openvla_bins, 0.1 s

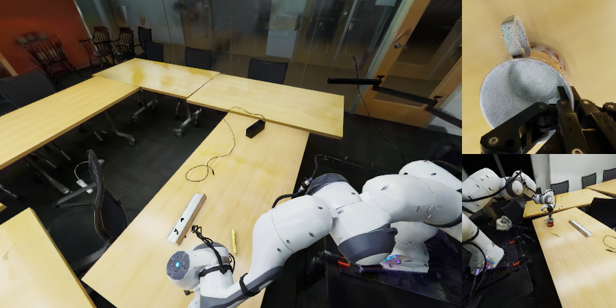R -112 528 759, 10 66 74, -82 48 -32, 6. Camera 978, -1 -71 -70

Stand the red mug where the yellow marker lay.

129 121 124 128 120 120 0
